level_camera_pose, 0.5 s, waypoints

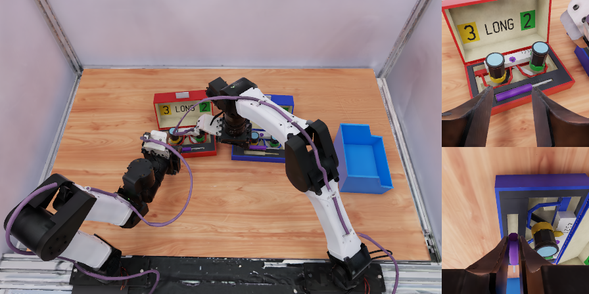R 55 871 550, -3 100 5, 7 -5 100, 11. L -159 832 519, 27 12 95, 96 -1 -27, 42. Camera 942, -2 85 53, 100 2 0
R514718387497600505507495600011 L460708380527512595596499473042

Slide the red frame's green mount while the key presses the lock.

R502691392459589518524492597000 L475713392512510599599498488041
